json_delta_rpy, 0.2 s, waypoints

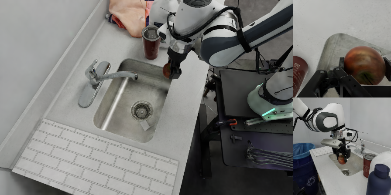R 463 -29 93, 9 -2 -100, -12 99 -3, 63. Camera 530 432 747, 3 -45 -89, -100 -7 0

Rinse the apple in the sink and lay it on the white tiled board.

{"arm": {"position": {"x": 34.6, "y": 55.7, "z": -0.8}, "rotation": {"roll": -0.2, "pitch": -0.5, "yaw": 1.0}, "grip": 0.27}}
